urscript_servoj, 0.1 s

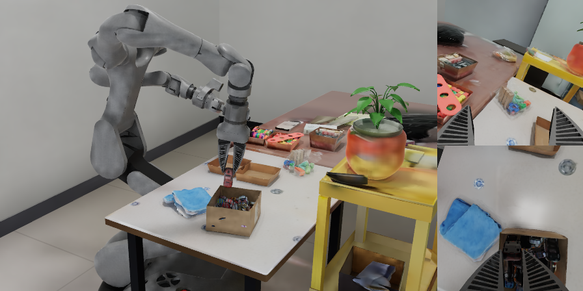R joints 60 -44 -144 -101 45 -24 65, 460 -239 163, -14 8 -99, 98 14 -12, 27. L joints 142 -7 -11 -166 -26 26 -2, 361 260 184, 94 0 -35, 11 -94 31, 119. Camera 965 -1730 818, -32 88 -34, 94 34 0
servoj([1.0493, -0.7753, -2.5165, -1.7661, 0.7768, -0.4191, 1.1418]) # right
rq_move(197) # right
servoj([2.4728, -0.1308, -0.1917, -2.8949, -0.4486, 0.4561, -0.0296]) # left
rq_move(2) # left

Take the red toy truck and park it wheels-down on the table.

servoj([1.1295, -0.8604, -2.5515, -1.9069, 0.6888, -0.3537, 1.0602]) # right
rq_move(213) # right
servoj([2.4815, -0.0755, -0.1991, -2.8880, -0.4923, 0.4277, 0.0207]) # left
